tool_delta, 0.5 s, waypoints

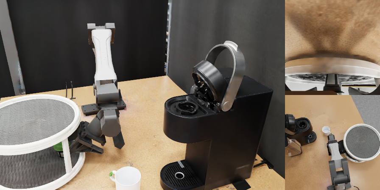R -243 538 686, -62 78 -14, 24 2 -97, 65. Camera 603, 1 45 89, 100 -1 0

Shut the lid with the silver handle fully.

R544497439501498503501
